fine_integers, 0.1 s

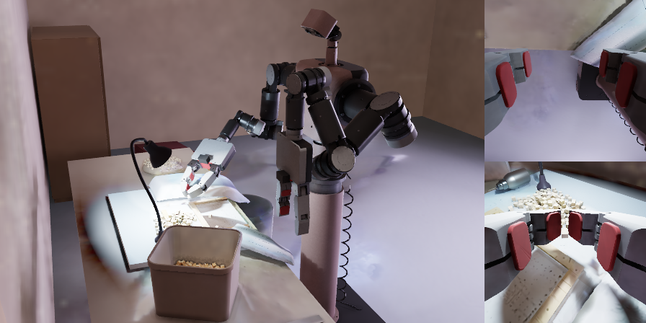R 531 -79 65, 67 53 -52, 60 -80 -3, 15. L 336 417 153, -2 -3 -100, 0 -100 3, 105. Camera 945 1681 851, -32 -88 -34, -94 34 0
53102,-7867,6535,-23581,-7687,-13111,1481,33552,41712,15293,31132,33,-345,10452

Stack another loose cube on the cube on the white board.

50914,-3862,4371,-23609,-7694,-12960,1435,33457,41514,15199,31120,38,-346,10532
